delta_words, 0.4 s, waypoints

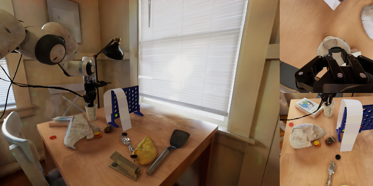R -363 319 964, -2 100 -3, -24 -3 -97, 30. Camera 434, 0 23 97, 100 0 0

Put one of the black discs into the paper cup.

R down 19 away 7 tipaway 2 tipright 1 close 30
